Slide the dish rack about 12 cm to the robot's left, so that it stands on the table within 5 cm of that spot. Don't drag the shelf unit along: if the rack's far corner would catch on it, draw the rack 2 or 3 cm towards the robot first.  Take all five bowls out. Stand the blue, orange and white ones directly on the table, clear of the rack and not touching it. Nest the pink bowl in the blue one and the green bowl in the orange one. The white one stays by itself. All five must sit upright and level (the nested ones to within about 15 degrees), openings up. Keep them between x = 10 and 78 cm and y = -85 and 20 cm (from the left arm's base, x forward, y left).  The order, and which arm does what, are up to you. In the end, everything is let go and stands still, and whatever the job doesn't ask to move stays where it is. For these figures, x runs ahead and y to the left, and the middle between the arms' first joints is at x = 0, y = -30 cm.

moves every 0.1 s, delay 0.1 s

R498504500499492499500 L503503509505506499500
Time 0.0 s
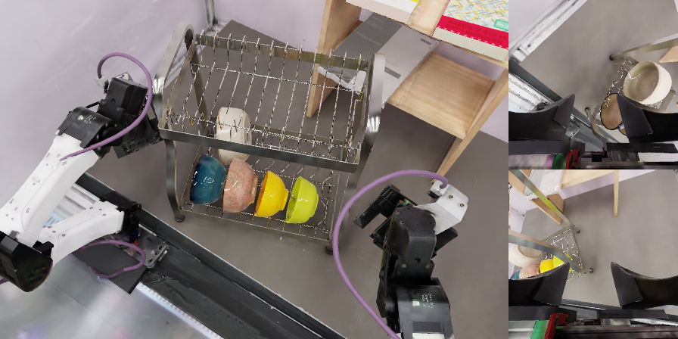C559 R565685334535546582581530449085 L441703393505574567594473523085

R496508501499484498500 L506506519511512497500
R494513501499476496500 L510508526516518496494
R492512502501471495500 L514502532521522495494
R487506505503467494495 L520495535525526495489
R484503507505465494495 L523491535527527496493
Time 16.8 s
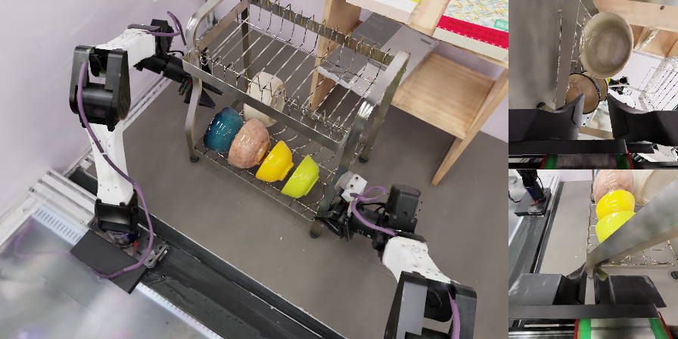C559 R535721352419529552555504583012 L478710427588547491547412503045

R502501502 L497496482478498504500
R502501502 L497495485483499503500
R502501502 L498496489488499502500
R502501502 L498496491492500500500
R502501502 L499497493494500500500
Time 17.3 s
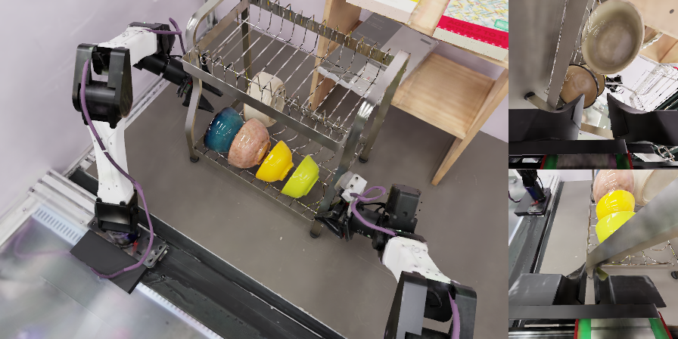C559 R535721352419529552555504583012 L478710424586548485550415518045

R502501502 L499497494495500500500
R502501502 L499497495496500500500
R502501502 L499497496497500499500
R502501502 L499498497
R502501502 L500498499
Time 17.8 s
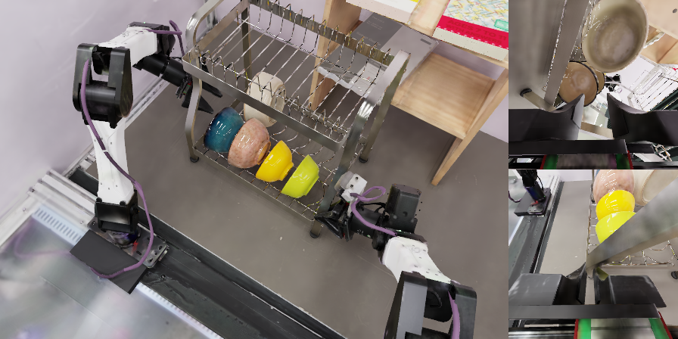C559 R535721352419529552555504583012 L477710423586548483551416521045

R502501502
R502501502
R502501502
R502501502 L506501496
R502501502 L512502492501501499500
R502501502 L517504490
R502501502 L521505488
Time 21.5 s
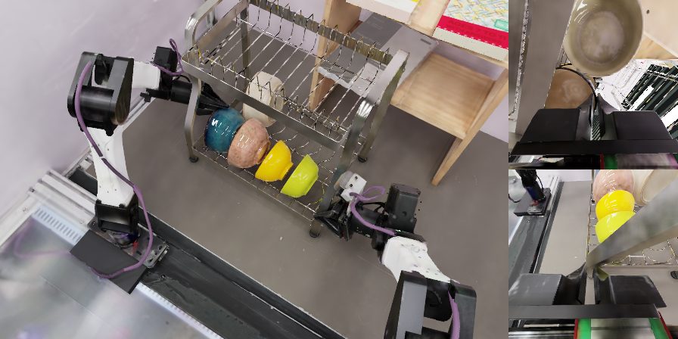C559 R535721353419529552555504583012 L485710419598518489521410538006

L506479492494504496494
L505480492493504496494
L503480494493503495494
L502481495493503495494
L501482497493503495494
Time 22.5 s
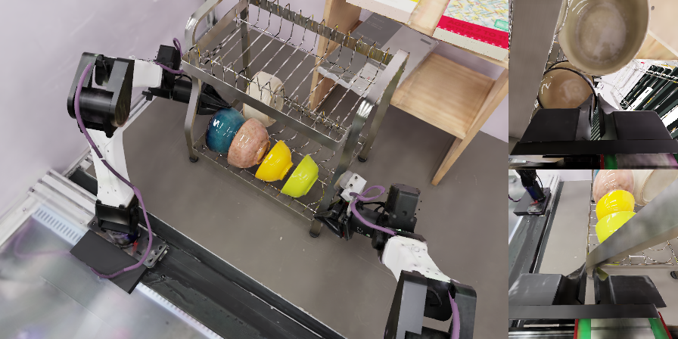C559 R535721353419529551555504584012 L487708418597518487522412541006

L500488498499502494494
L500491499499502496494
L500494500
L500497500
hold
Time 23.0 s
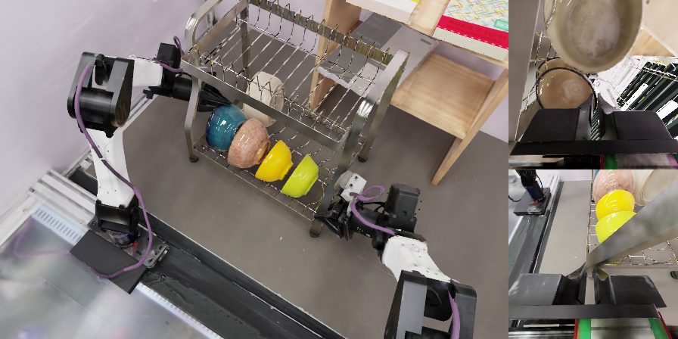C559 R535721353420529552555504583012 L487705418598514485519411542006

hold
hold
L494497505498497501494
L488494510497494502494
L484490522496491503494
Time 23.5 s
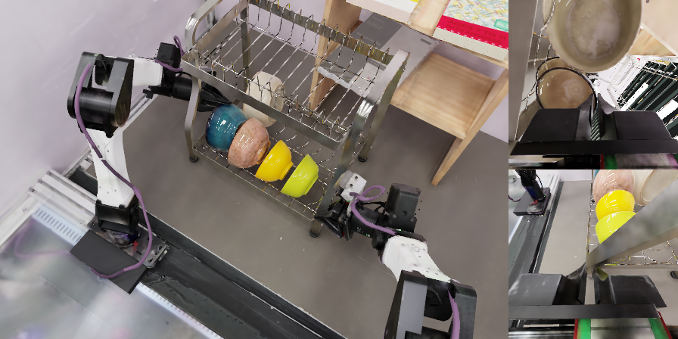C559 R535721353420529552555504583012 L487705418598514485519411542006

L481487532495489504494
L484481538498489504494
L488480537498490504494
L493484533501490508494
L495488530504489512494
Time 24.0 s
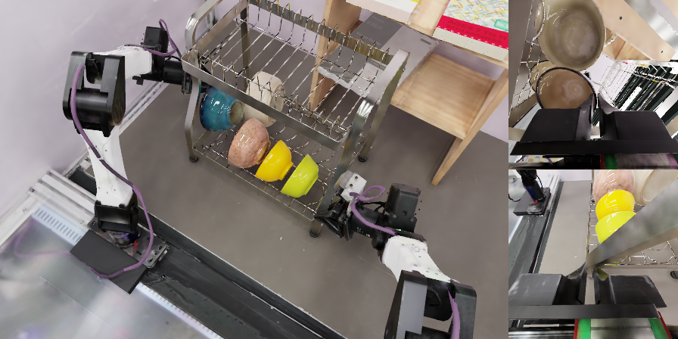C559 R535721353420529552555504583012 L482696428599513493515411544006

L496497527509488517494
L495505524514486522494
L492512519517486525494
L489517516520487527494
L484521514522489529494
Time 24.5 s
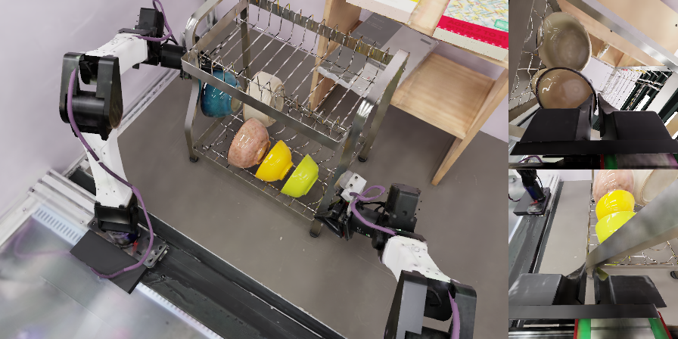C559 R535721353420529552555504583012 L481691433596528504525409534006

L480525513522490530494
L474528510522492531494
L469530508523493532494
L463532505522495533494
L458533502522496533494
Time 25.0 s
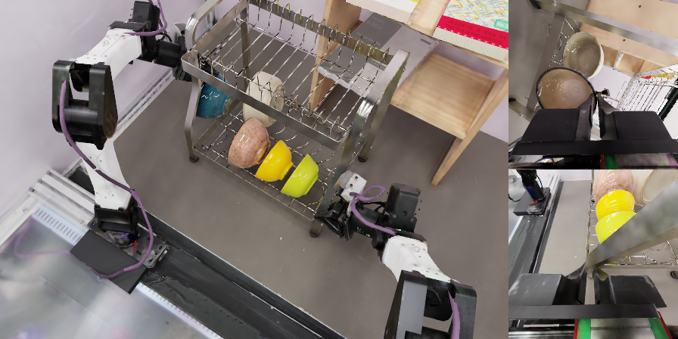C559 R535721353420529552555504583012 L476695433586548516546413515006

L453536497520496534494
L450540492519497535494
L449542486517497536494
L448541485516497537494
L448539481515497537494
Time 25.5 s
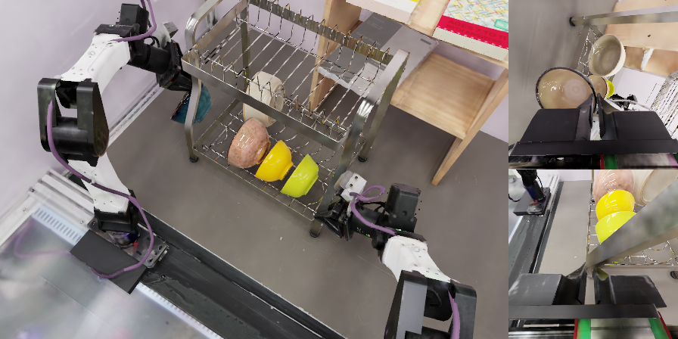C559 R535721353420529552555504583012 L466699427572564527567426497006

L448538478514498537494
L448538475513498537494
L449537475513498538494
L448536476514497539494
L449535477514498539494
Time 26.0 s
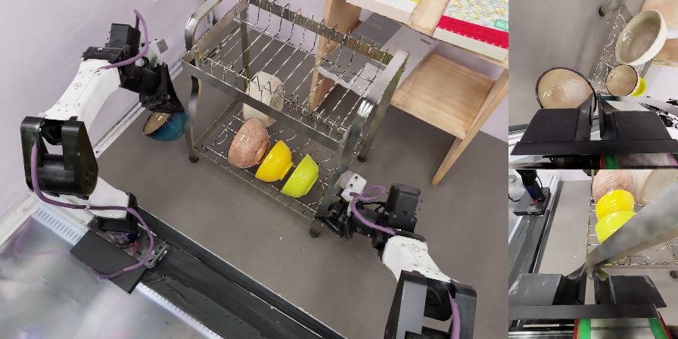C559 R535721353420530552555504583012 L454707413549579537587453484006

L448534479515497540494
L446534480515497540494
L453528492512495533494
L452528494512495532494
L451528495513494533494
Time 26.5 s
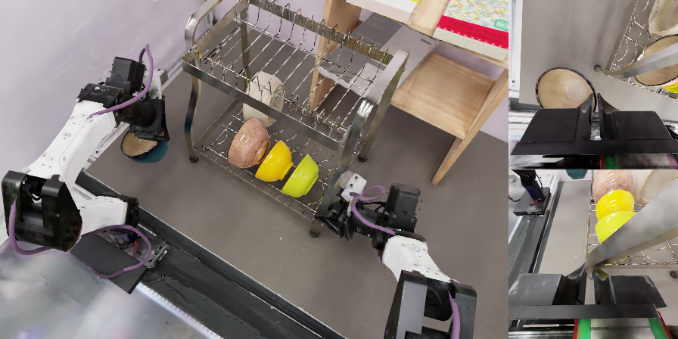C559 R535721353420530552555504583012 L445713400529584546595480476006

L456527497511495530494
L457528498512495529494
L459528505512494527494
L461530506511493526494
L467525510510493521494
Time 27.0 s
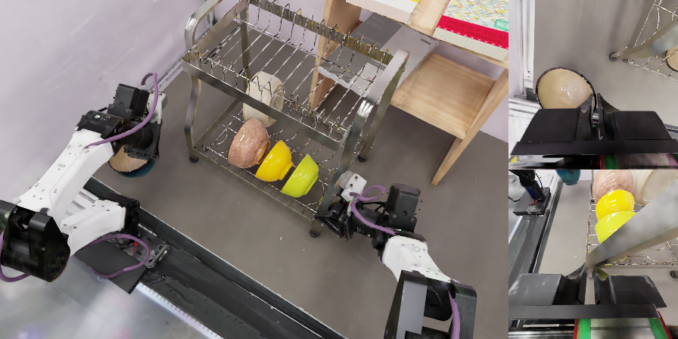C559 R535721353420530552555504583012 L438724391515585550596500471006

L471517518511492517494
L474514523511492515494
L476515522510492514494
L477515521510493514494
L477514521510493514494
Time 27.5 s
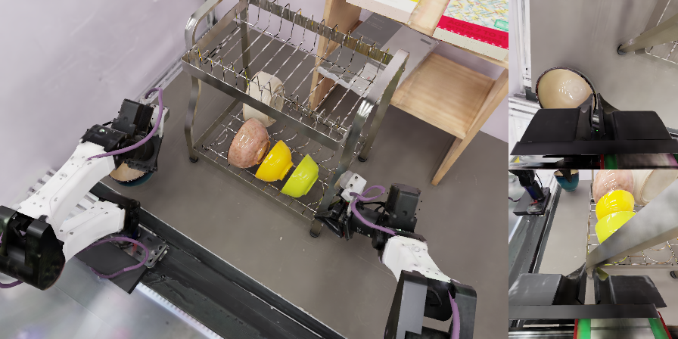C559 R535721353420530552555504583012 L437730390513585551595504470006

L477513520509492514494
L477511520509492513494
L477512519509492513494
L477513517508493513494
L478514515507493513494
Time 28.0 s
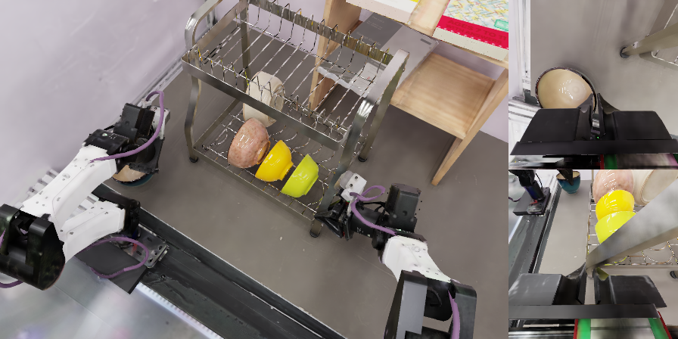C559 R535721353420530552555504583012 L437732392512583555596506471006

L478513512505493512494
L479512510504493512494
L478512509504493512494
L479512509504493512494
L478512509503492512494
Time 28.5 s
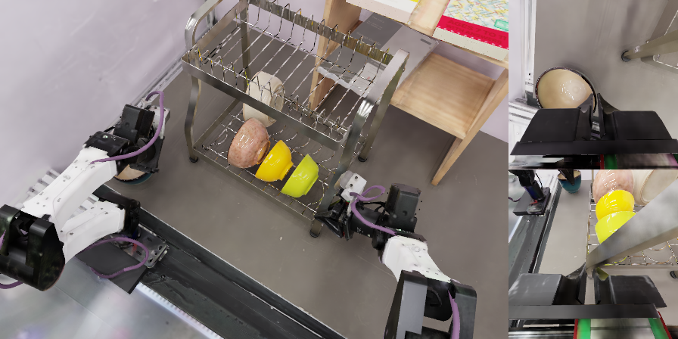C559 R535721353420530552555504583012 L436732394511581557595508471006

L479511507502493511494
L481509503501493509494
L483508500500494508494
L484508499500494508494
L484507499500494508494
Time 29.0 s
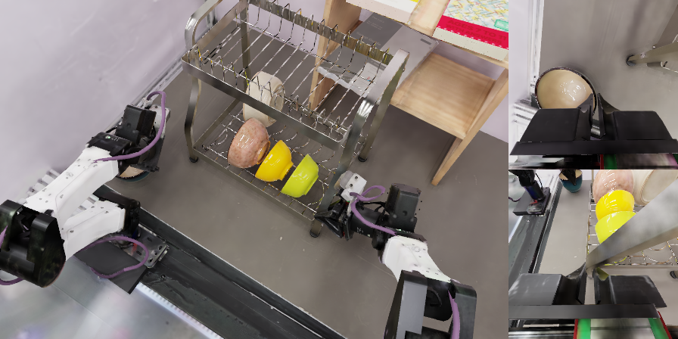C559 R535721353420530552555504583012 L435733396508580559595511472006

L484507499500494508494
L490504499500496504494
L497501500500499501494
L497501500500499501530
L497502499500499502530
L495502500500498502527
L491501502501496504500
L488501502501495505500
L488501502501495506500
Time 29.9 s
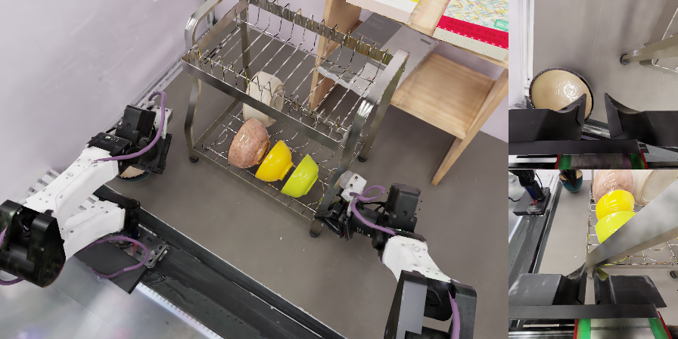C559 R535721353420530552555504583012 L438733395513581558595507469035

L488501503501495506500
L489487500501495505500
L491473496501496504500
L498457494502499501500
L505444495504501498500
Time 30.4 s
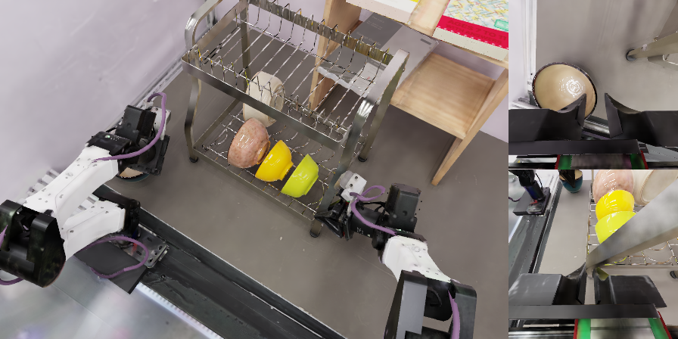C559 R535721353420530552555504583012 L435731393508583556595510471035

L516449497507506492500
L524463495506510488500
L530478494505514485500
L536482496506517482500
L540483499507519480500
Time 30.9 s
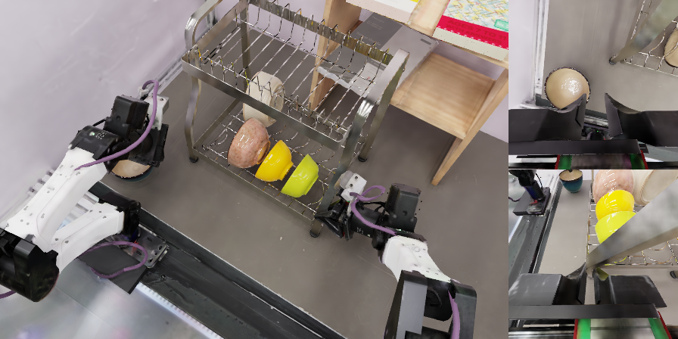C559 R535721353420530552555504583012 L441718392521576562593503464035

L543484502509520479500
L544487503510521479500
L545488504511521479500
L545486505512522478505
L546484506513522478505
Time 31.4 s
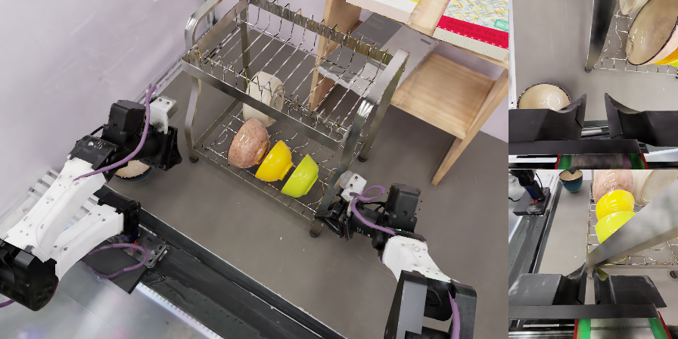C559 R535721353420530552555504583012 L455718390551564557582484445037

L545482506514522477505
L544481506515522477500
L543480505515522477500
L542479505514522477500
L532479505512517482500
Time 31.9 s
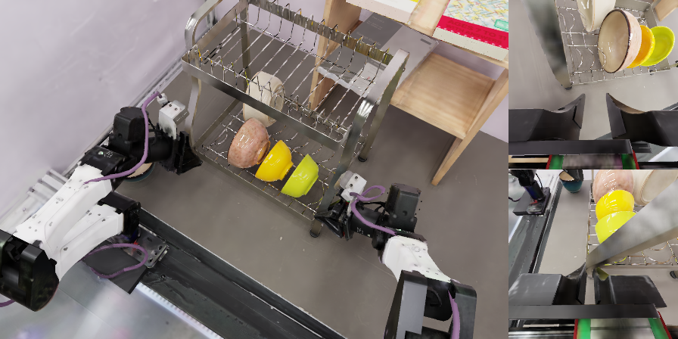C559 R535721353420530552555504583012 L466718390574547548564473428041

L529478505512516483500
L526477504512514484500
L524479503512514484500
L519483502509511487500
L517482501509510488500
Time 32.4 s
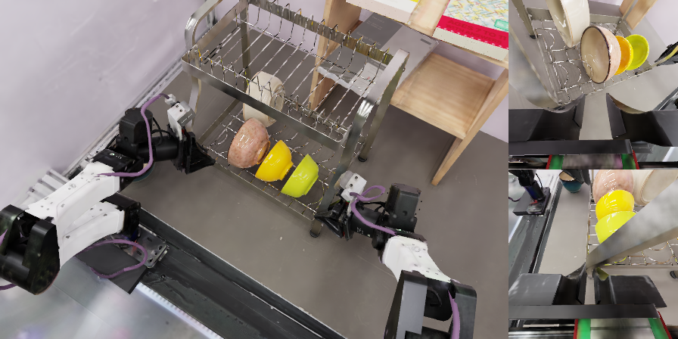C559 R535721353420530552555504583012 L475718390587531537546469417041

L515481502510510489500
L515483501509510489500
L515485500508511489500
L514486500508510489500
L511485500508508491500
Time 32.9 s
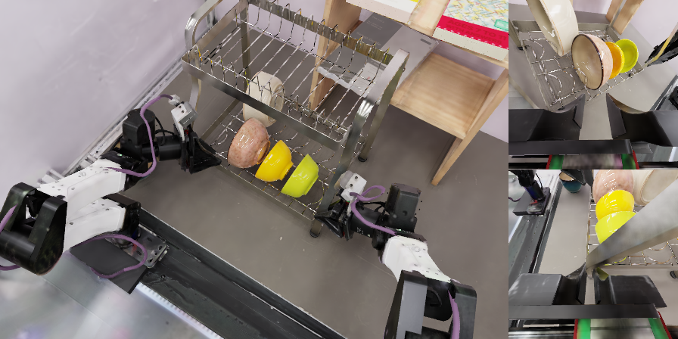C559 R535721353420530552555504583012 L480717390593522530536467412041

L508483501508506492500
L505483501508504494500
L504485501507503495500
L503490500505503497500
L502492500503502497500
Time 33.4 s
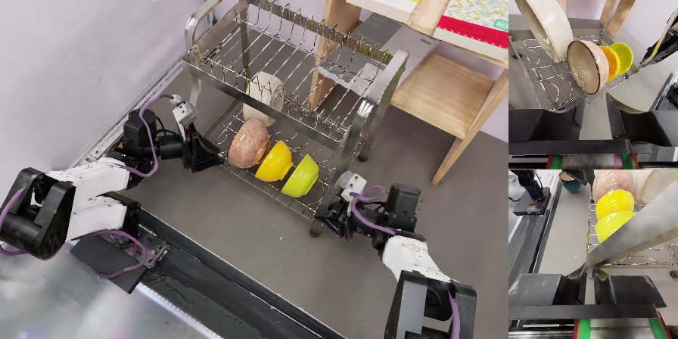C559 R535721353420530552555504583012 L481715390595517527531469410041

L502493500503502498500
L501495500
L500498500
hold
hold
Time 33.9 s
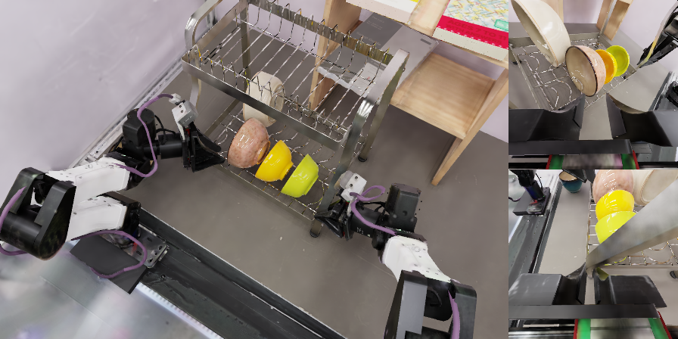C559 R535721353420530552555504583012 L482714390596515525529471409041

hold
L508499499500504500500
L516498497500508500500
L523500495500514500500
L527498496502518500500
L526494498504519498500
L525492499507519497500
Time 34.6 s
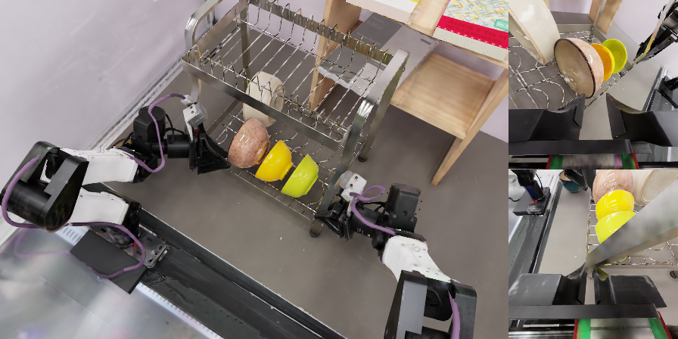C559 R535721353420530552555504583012 L486718388597518514520465408041

L522489498508518496500
L521491497507517496500
L515491498506512497500
L510491499506508497500
L506491500505505498500
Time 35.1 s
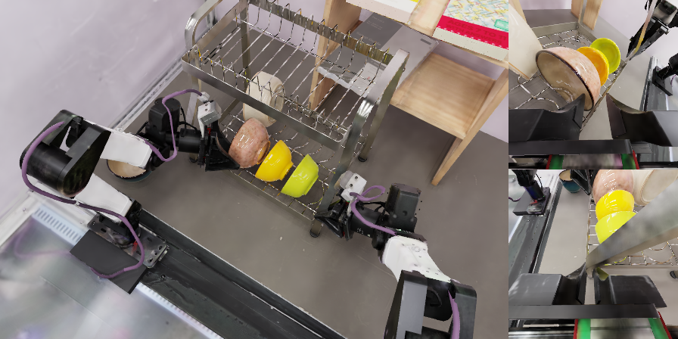C559 R535721353420530552555504583012 L492718387599516498503466406041

L506492501505504498500
L505492501504503498460
L505493502503503498460
L504494501503502499471
L502497502501500500486
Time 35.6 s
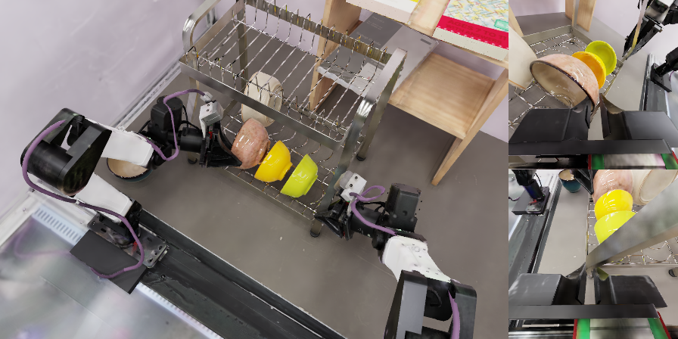C559 R535721353420530552555503583013 L494717386599515493498469405014

L501498504502499500487
L500498503502499500487
L502494503498498495490
L503491502495497490490
L502488504494496486490
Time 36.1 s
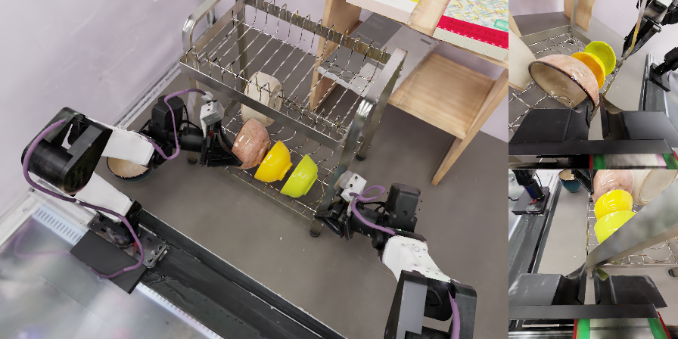C559 R535721353420530552555503583013 L494716386599514492497467406013

L498486505494494485488
L498484505495493487489
L499481504496494489490
L502480502498495491490
L504479500500497491490
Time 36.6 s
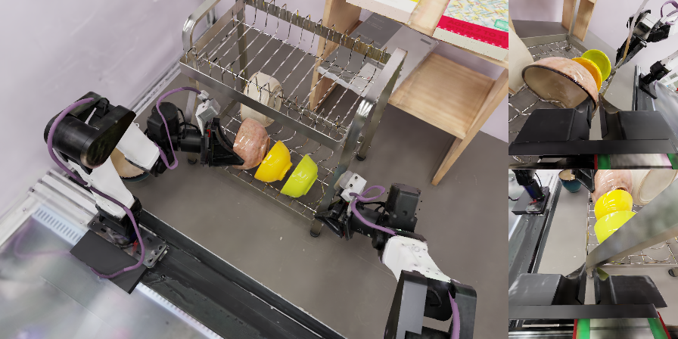C559 R535721353420530552555503583013 L495714386600501492493457410010

L506481498503498493490
L506482497505499493490
L505484498505498494490
L506484499506497495491
L507485499506497495491
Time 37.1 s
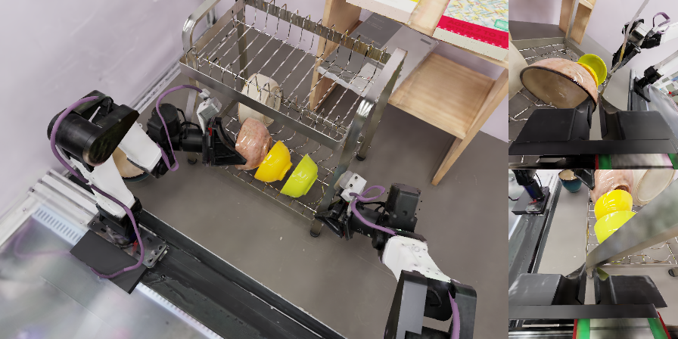C559 R535721353420530552555503583013 L497712385600498491491455411010

L506487499505497496491
L505489500504497496491
L504490500503497497491
L503490500503498497491
L502490500503498497491
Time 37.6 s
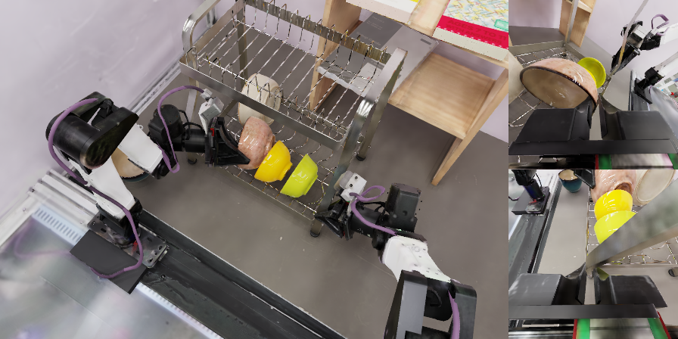C559 R535721353420530552555503583013 L499710384600497492492457410010

L501492501503498497491
L501493501503498497491
L501493501503498497491
L501493500503498497491
L501493500502499498491
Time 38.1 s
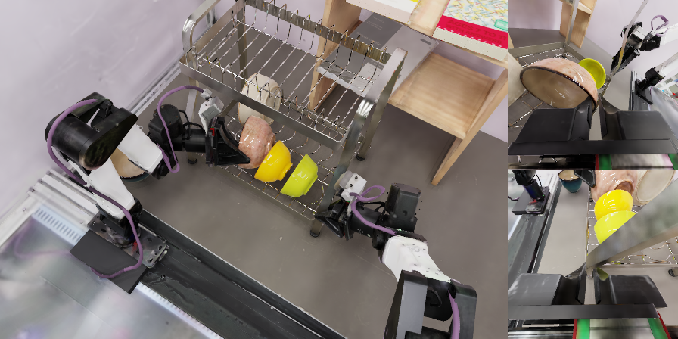C559 R535721353420530552555503583013 L499710384600497493492457410010

L501494500502499498491
L500494500502499498491
L500495500502499498491
L500496500
L500496500
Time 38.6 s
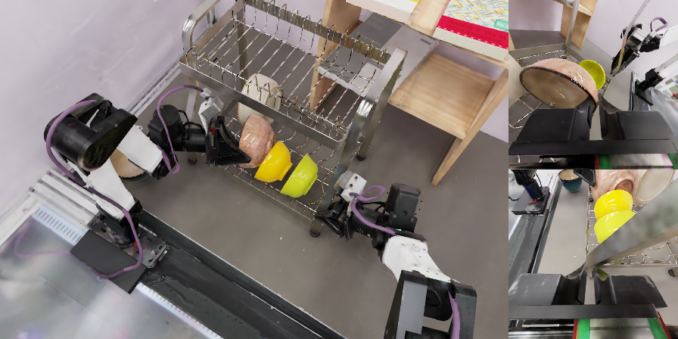C559 R535721353420530552555503583013 L499709384600496494493458410010

L500498500
hold
hold
hold
L500502499
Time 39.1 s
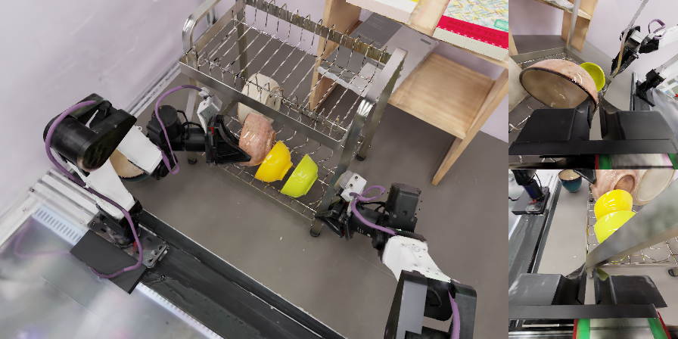C559 R535721353420530552555503583013 L499708384600494494492460409010

L500502499
L493499498501499501491
L487495496
L477490492505497502491
L470490489506496505491
L467497484506495514491
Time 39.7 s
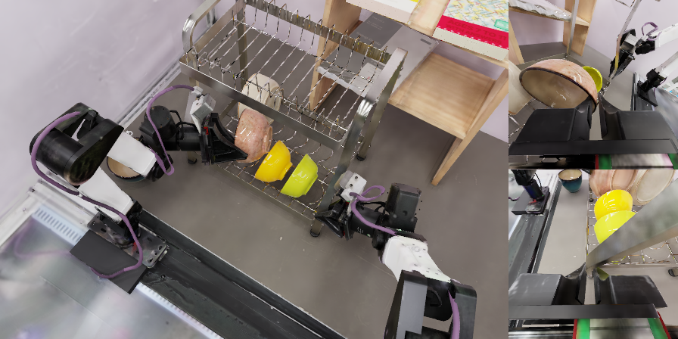C559 R535721353420530552555503583013 L495701382600491497494470405010

L467506480505496521491
L468519477501496529491
L466528477497494536491
L459526475498493540491
L451522470501492543491
